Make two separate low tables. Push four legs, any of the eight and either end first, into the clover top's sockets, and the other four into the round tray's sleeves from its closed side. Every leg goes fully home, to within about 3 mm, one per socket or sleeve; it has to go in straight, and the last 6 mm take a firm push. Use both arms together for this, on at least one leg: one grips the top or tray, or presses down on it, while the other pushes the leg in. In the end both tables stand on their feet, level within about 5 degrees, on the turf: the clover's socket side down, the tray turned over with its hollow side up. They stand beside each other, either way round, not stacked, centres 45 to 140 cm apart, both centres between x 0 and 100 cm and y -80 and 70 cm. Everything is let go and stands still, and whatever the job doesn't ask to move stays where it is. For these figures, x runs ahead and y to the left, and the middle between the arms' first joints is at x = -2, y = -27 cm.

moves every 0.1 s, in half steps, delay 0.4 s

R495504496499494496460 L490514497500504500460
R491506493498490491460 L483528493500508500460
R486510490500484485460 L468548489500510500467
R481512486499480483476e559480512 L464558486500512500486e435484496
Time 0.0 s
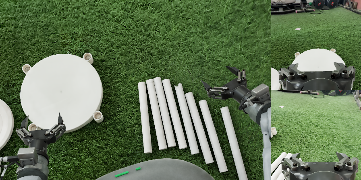C572 R565753350459559569586499552097e591704207 L429749314489556582599502511097e451700162

R477512485499478483488e564478518 L455568481498514499495e431484502
R479512486499476481500 L459568482500516500500
R482510489499480483500 L461558485499512502500
R482510489499480483500 L461560485498512501500
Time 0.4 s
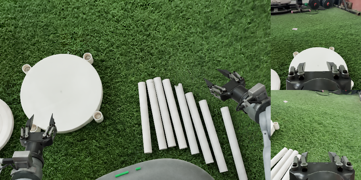C572 R563755349458562566581494558052e595703209 L426755313495554584600501505057e445698162

R478510488499478483500 L460560487500514500500
R480510488498480485500 L459562484498512499500
R480510488499480483500e519496522 L461564483498512499500
R480510488499478481500e518496526 L461564485500514500500
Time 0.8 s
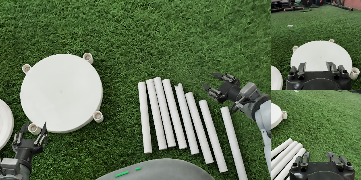C572 R560758346457569559570485569044e605699212 L419767311505554584600501494054e434696163

R478508490500480485500 L461562483498512499500
R478510488499478483500 L461564483498512499500
R473514484498474479500 L461564485500514500500
R482508491500482485500 L470546488498506499500
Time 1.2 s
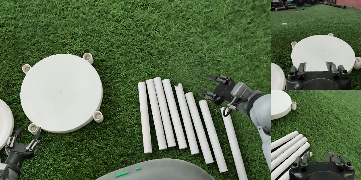C572 R557760344458575551557478579044e610698217 L412778309514553584599501483054e427696169

R480510488498480485500 L475538487498504499500
R480516484498474479500e508500538 L482536491500510500500
R473516484499470475500e505502543 L481528493
R468516481498470477500 L489514495
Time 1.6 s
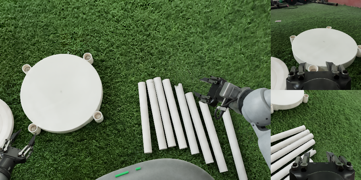C572 R553762341460580544542473587044e615696223 L405789306522552582597501474054e422698177

R470514481498470477500 L501504498
R472516480496470476500
R472518480496470476500e490508545
R472520480498470477500e481514538
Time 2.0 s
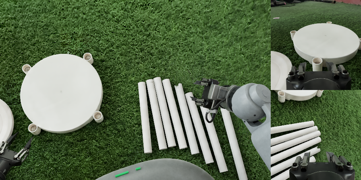C572 R549766338466587537521469593044e617695231 L402794305525553581596500470054e419698181

R464520480497468481500
R467518478495466482500
R472520480494466484500
R474520480493464488500e488502542
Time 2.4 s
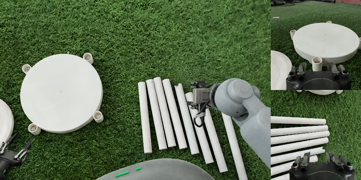C572 R544769335475593529495469595044e618695241 L402794305525553581595500470054e419698182

R475520478491464489500e488500542
R474520482490466491500
R474520480491464495500
R474520480488464497500
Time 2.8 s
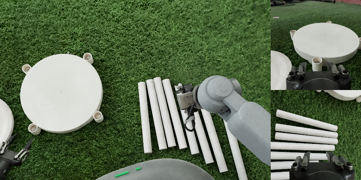C572 R538772331481596520468474591044e616695251 L402794305525553581595500470054e419698182

R474520480488464497500e493486554
R471520484488466499500e492482558
R483522481488464497500
R483522481488464497500
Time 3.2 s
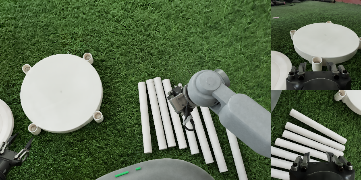C572 R533776327482598509444482581044e613695259 L402794305525553581595500470054e419698182

R474520480488464497500
R472518482488464499500e474488557
R472518480488466499500e473482561
R484522483489464495500
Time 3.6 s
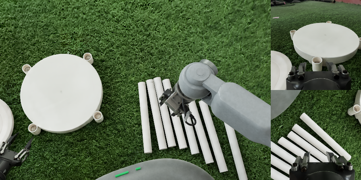C572 R528779323482598496425489565044e611693270 L402794305525553581595500470054e419698182

R479524478487464496500
R470520479488464499500
R472518482488464499500e455482556
R472518482488464499500e454474562
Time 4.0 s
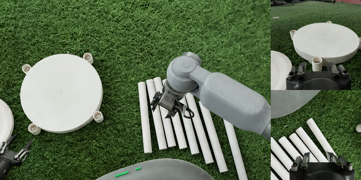C572 R522783320486598483410495544044e605692280 L402794305525553581595500470054e419698182

R481520484489464495500
R477522477489464495500
R476526483490470497500e446486539
R481528486492480500500e456480540
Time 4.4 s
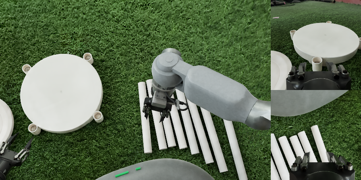C572 R517786316492596472402498519044e595691288 L402794305525553581595500470054e419698182

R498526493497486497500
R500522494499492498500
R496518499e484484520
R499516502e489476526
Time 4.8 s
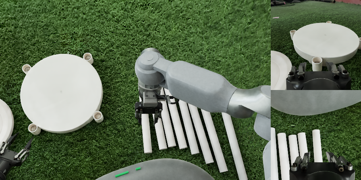C572 R512790313501593464400500497044e585688296 L402794305525553581595500470054e419698182

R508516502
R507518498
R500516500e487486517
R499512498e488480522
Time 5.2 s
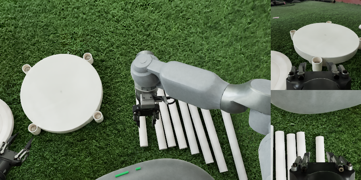C572 R511794312503593463400500492044e581686300 L402794305525553581595500470054e419698182

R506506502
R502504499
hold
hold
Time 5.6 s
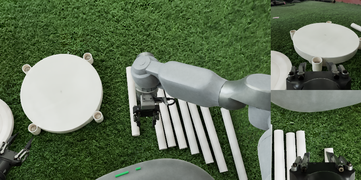C572 R511797312503593463400500492044e580684302 L402794305525553581595500470054e419698182

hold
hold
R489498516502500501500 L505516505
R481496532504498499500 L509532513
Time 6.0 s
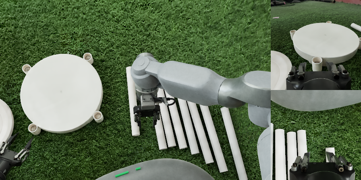C572 R512798312504593463400501492044e579682304 L402794305525553581595500470054e419699182

R468494549508498500500 L514544518
R459494557510498501500 L511546520
R473496536506500502500e469480521 L505530512
R471502538506500502500e464480519 L503520511
R478514548509498498500 L504516516
R478510535506498500500 L508512517
